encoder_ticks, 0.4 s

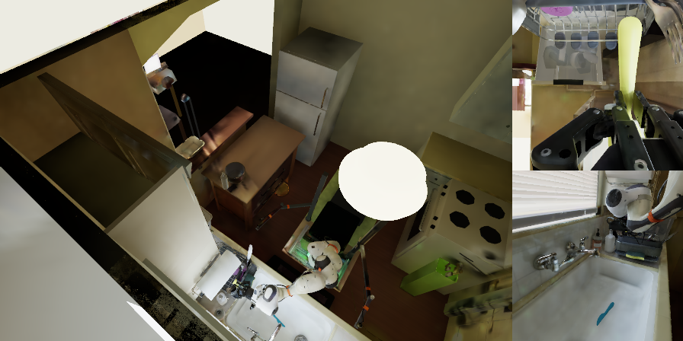R joints 41 40 -71 -105 -46 139 105, 623 -379 467, 2 -94 -34, 100 3 -1, 12. Camera 864 -23 2445, -47 -36 -81, -60 80 0
2515,2506,1242,855,1525,3630,3239,12

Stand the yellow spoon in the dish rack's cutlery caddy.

2442,2592,1294,880,1530,3678,3295,0
